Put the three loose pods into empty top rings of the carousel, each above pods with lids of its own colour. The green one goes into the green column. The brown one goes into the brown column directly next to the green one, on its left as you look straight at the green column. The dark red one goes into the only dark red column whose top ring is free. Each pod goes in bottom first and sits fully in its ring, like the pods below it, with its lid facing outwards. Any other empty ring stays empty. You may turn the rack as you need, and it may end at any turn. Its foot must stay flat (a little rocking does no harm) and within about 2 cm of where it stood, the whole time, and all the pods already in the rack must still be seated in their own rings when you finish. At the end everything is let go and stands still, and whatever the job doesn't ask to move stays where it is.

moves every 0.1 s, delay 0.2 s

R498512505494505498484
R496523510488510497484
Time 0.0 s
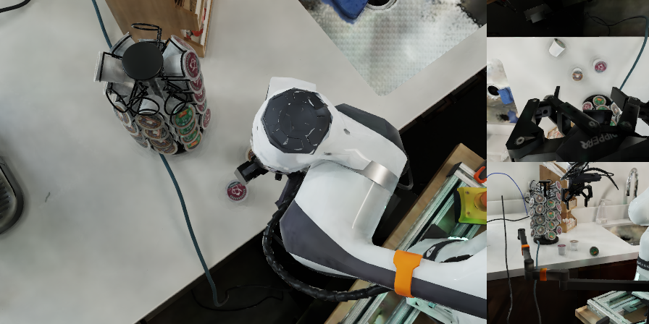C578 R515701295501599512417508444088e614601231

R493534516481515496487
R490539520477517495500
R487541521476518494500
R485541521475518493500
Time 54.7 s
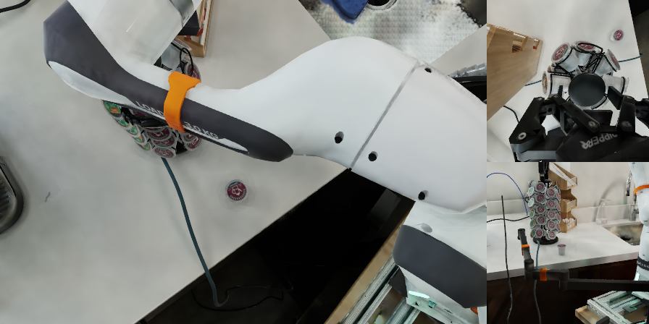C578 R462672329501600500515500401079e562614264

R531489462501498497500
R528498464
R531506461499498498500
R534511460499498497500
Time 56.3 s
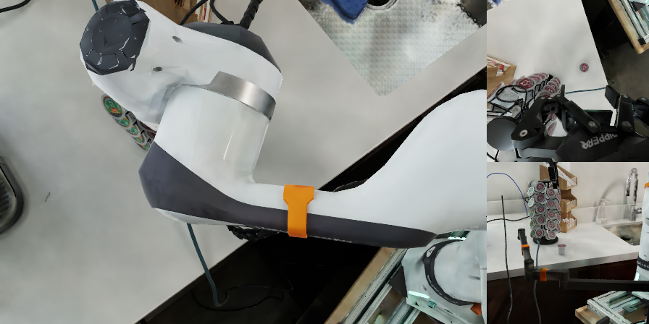C578 R490679297518598504523500403072e590601254

R516544480501497499500
R514538483501497500500
R512540485501497500500
R509542487502497500500
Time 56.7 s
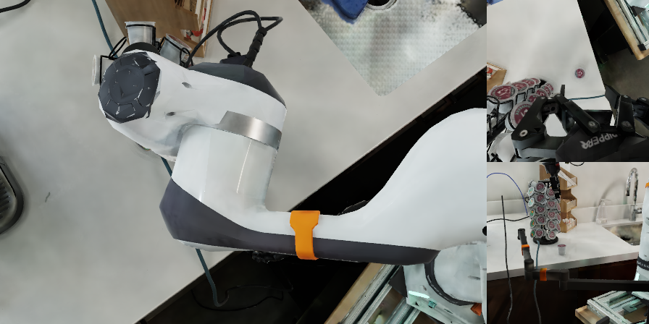C578 R494690292522597505526500403072e592601253

R509547488502497500500
R507540489
R504543492501498499500
R501546494501498499500
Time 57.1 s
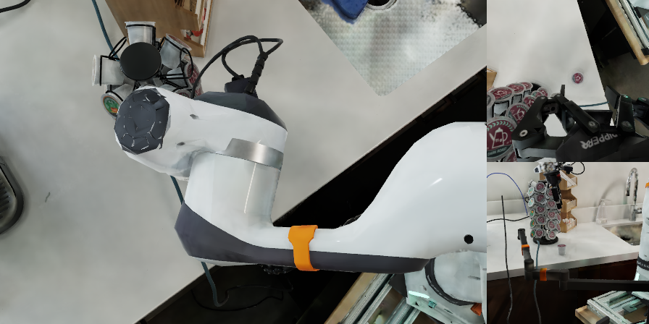C578 R497701289524597507528500404072e591601252

R499552496501498498500
R498545496
R498547497502498499500
R498546498502498499500
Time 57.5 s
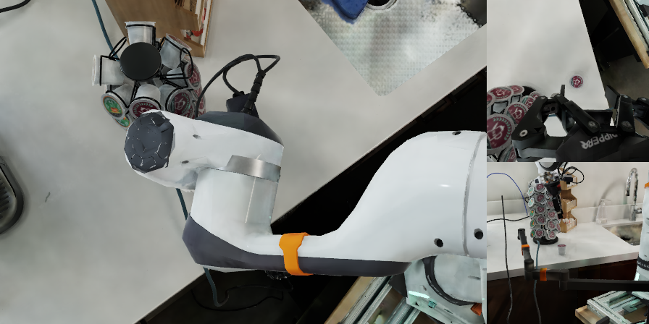C578 R498713288527596508530499404072e587602253

R498546498502497499500
R499543498
R499537499501498499500
R500531500
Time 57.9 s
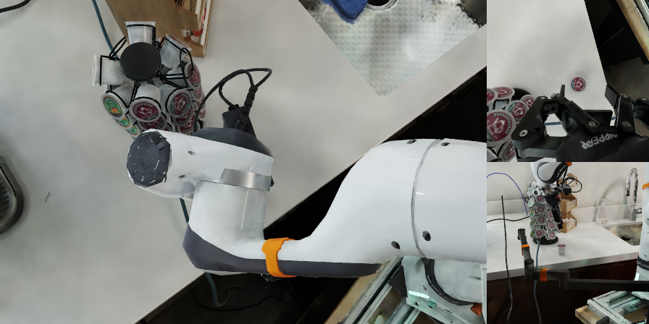C578 R498725288530595510532500405072e580604253

R500525500501499499500
R500521500
R500518500
R499517500501499501500
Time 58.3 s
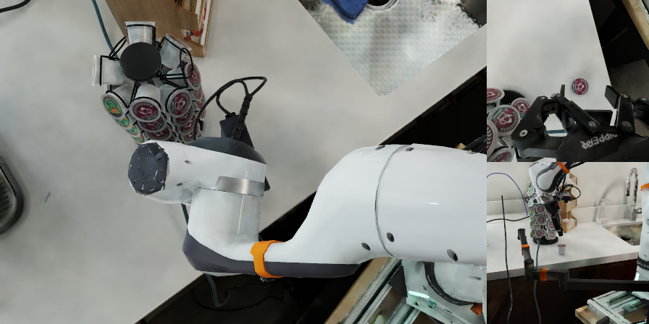C578 R498732288532594510533499406072e575605253

R500516500
R500516500501499501500
R500515500
R500513500
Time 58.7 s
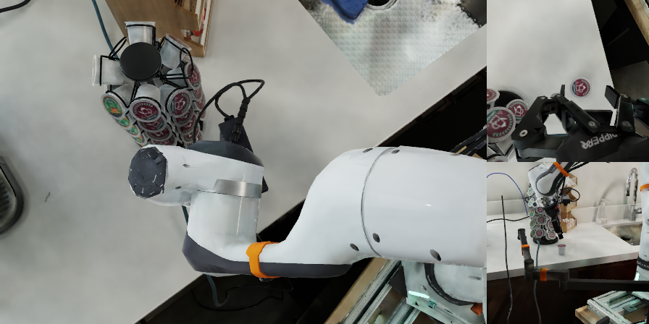C578 R498735288533594511534499406072e573606253

R500510500
R500507500
R500506499
R500506499
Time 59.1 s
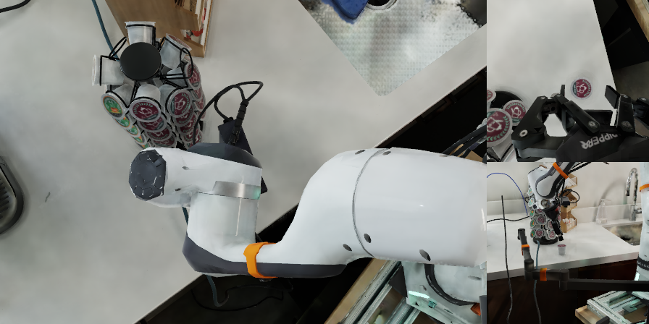C578 R498737288534594511534499406072e572607253

R501505499
R502504500
R501502500
hold
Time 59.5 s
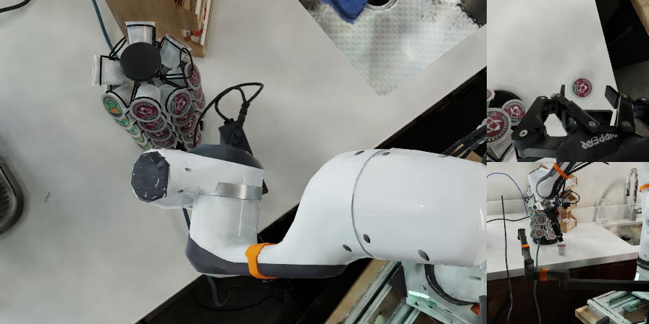C578 R498738288532594512534500406072e572607253

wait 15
R501506500
R502511500
R502516500
R502516500
R502517500
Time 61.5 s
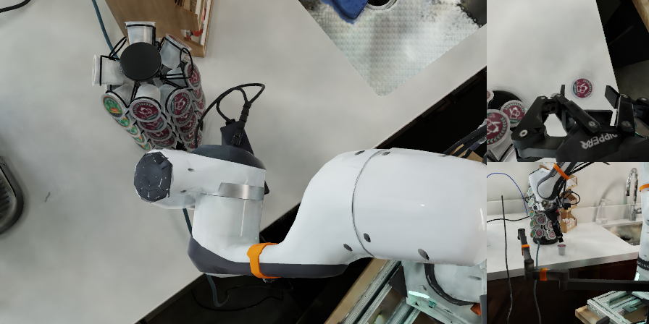C578 R499739288531594512534500406072e572607253

R501517501
R500518501
R500518501
R500519501
